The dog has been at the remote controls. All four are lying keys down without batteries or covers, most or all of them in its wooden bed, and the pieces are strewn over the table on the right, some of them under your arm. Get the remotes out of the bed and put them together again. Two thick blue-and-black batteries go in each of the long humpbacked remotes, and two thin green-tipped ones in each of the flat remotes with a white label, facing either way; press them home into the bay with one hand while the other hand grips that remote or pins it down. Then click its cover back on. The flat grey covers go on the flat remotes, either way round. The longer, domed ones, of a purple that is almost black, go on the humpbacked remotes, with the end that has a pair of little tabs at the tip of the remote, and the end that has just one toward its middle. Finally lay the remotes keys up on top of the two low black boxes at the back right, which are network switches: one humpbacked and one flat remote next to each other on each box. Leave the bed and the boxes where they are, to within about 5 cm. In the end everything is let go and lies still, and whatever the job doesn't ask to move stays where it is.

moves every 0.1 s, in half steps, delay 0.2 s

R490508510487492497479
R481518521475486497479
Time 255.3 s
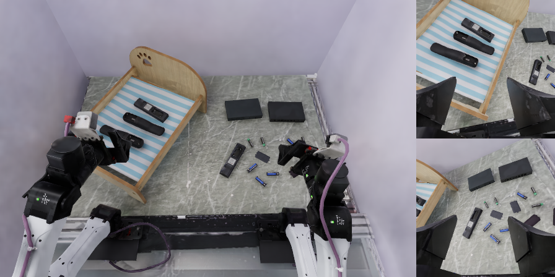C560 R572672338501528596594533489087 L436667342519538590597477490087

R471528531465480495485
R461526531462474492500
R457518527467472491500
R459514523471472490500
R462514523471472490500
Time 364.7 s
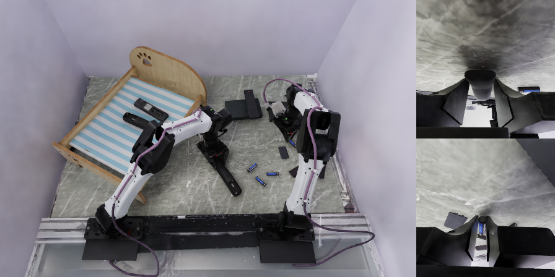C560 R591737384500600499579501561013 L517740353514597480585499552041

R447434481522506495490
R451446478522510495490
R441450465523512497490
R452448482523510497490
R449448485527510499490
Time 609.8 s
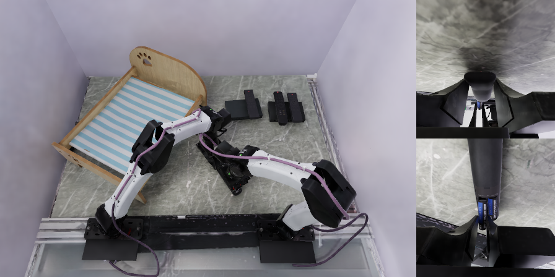C560 R530731328492598516588500547013 L517740354514597480585499553041

R496508508511496504490
R496504508507496502490
R496504508506496501490
R496504508506496501514
R496504508506496501506
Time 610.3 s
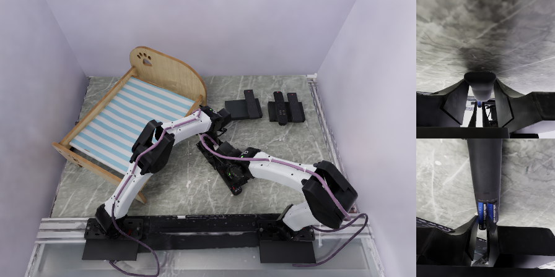C560 R529732329490598519588500547013 L517740354514597481585498553041

R496504508506498501506
R501504502
R506504495
R507504492
R507504492
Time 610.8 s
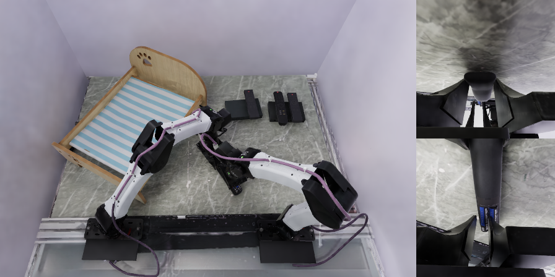C560 R528732331488597523588500547020 L517740354514597481585498553041

R510484487
R513464482
R510466484496494498500
R504476489497488500500
R496486495497488500500
R493490498497492500500
R493490498496496501500
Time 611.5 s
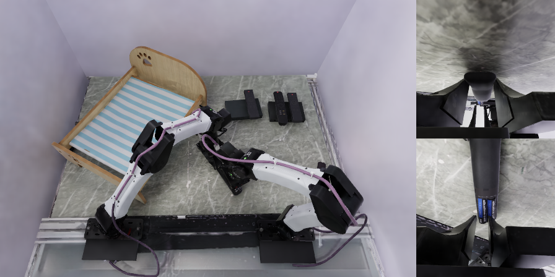C560 R530729330488597523586498550020 L517740354514597481585498553041

R492490496
R492490496
R492490496
R490490498
R490490500
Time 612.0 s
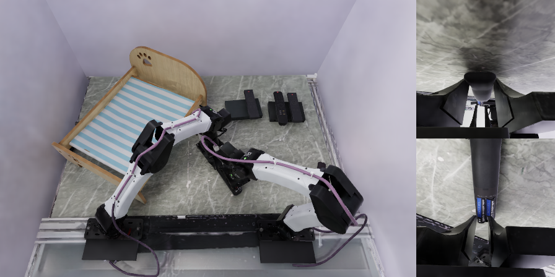C560 R530729329489597523585498552020 L517740354514597481585499553041

R491494502
hold
hold
hold
hold
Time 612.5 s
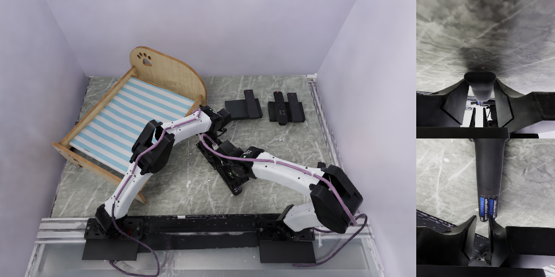C560 R529728329487597522585499553020 L517740354514597481585499553041

hold
hold
R501500502500500500488
R501500502500500500488
R500500500500500500492
hold
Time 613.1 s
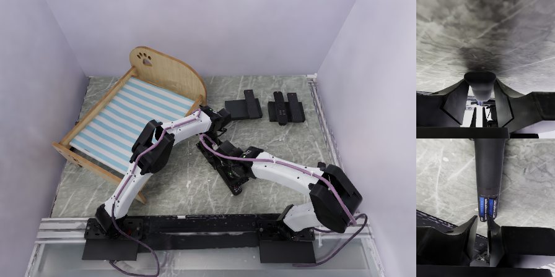C560 R529728329488597521585499553016 L517740354514597480585499553041

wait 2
R505508493
R513516487
R516520485
R519524482
R514526486
R509526492503500500500
R511530494
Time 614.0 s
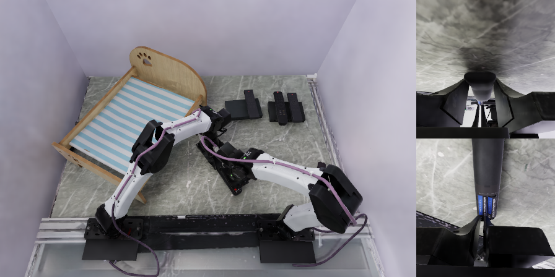C560 R530730328489597521585499553007 L517740354514597480585499553041

R509534495
R510536497502500496500
R510540497
R510540497
R512530498
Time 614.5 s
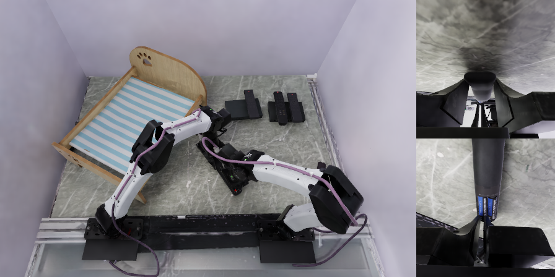C560 R530732328488597521585499553007 L517740354514597480585499553041

R512528498
R510528497
R510528497
R512528498
R512528498
R510528497
R510528497
R512528498
R512528498
R510528497
R510528497
R510528497
R504484499
R500440500500500500500
R517434525501508504540
R534434549505518509540
R554450564506524513540
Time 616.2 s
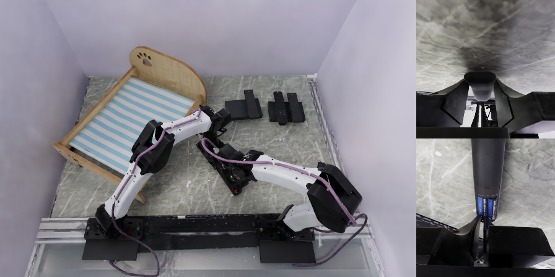C560 R530730328488597520585499553012 L517740354514597480585498553041

R546468545505518509515
R541472541506514511511
R542472543510512512500
R555470559513518516500
R546474550513516513500
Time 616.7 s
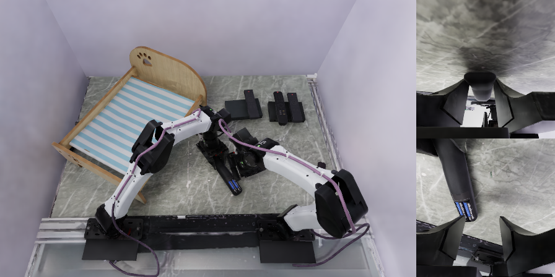C560 R539725338488596525592502539059 L517740354514597480585498553041

R543480547516512513500
R546482545516512513500
R560482552520516515500
R551486541517514512500
R551490531518510509500
